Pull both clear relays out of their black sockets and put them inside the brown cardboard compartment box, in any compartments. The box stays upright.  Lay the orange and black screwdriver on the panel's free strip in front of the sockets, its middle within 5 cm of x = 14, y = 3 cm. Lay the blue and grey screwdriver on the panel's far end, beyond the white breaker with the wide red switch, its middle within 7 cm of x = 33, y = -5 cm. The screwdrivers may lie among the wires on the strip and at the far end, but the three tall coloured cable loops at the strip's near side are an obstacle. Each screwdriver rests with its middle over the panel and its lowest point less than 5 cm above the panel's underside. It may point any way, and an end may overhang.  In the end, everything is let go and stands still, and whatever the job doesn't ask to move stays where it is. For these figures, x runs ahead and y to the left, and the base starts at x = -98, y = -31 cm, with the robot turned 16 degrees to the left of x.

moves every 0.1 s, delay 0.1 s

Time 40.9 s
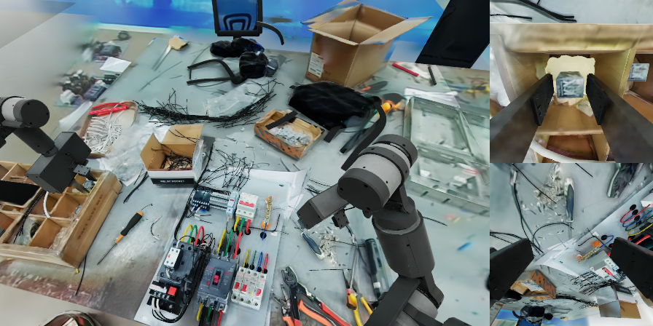C553 R546640314491598515414500450086e574615264 L374660349508600498486499401038e363587284 E500552

L501466500501501500500
L502460499501503500500
L508472495500512501500
L513486491501520501500
L516498488501525502500
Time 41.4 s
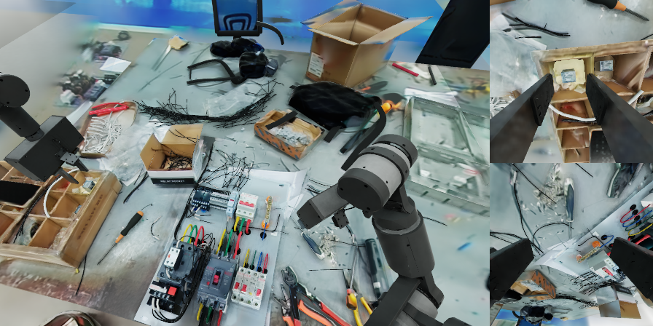C553 R546640314491598515414500450086e574615264 L377644348507600498473500404038e361582284 E500552

L518505486500528502500
L519508486500528502504
L519508486501528502500
L519508486501529502500
L518508486501529502500
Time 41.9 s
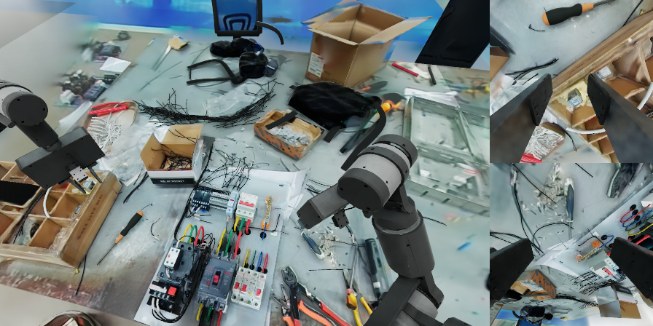C553 R546640314491598515414500450086e574615264 L389647339502600496423499437041e360585282 E500552

L518508486501528502505
L518509486501528502505
L519508487501529502500
L519508487500529502500
L519508487500529502500
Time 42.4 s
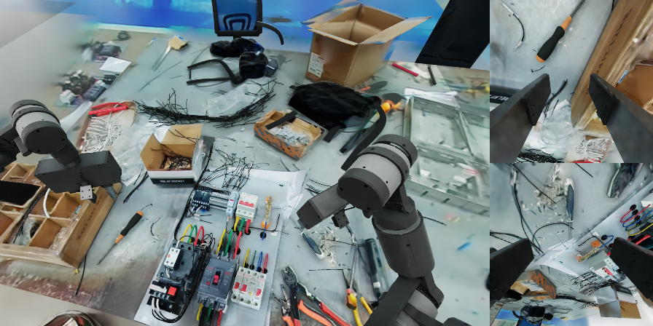C553 R546640314491598515414500450086e574615264 L399652332497600498401497488046e361588281 E500552

L519508487501528502500
L519508487501528502500
L518508487501528502500
L514506490501521501500e506512496
L510504493500515501500e507514496
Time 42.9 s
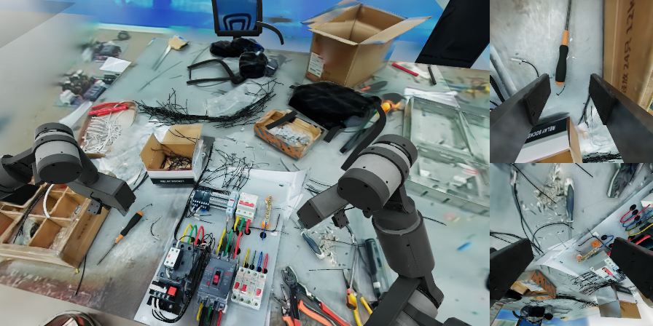C553 R546640314491598515414500450086e574615264 L408656325494600503408493539046e362590281 E500552

L506502496500507500500
hold
hold
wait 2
L500512501500501500500
L500524502499503500500
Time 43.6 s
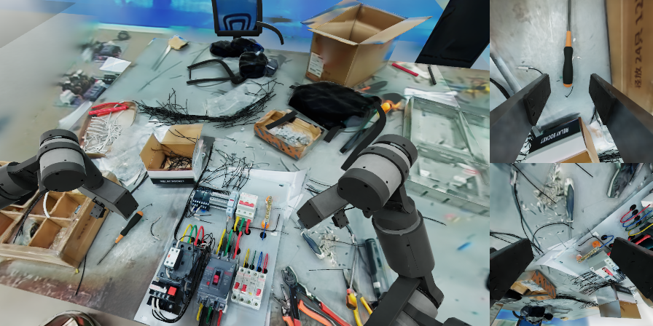C553 R546640314491598515414500450086e574615264 L410658324494600503411493545046e364594280 E500552

L500531501
L500533502500502500500
L500527500
L500521499e507513493
L500516500e507512494
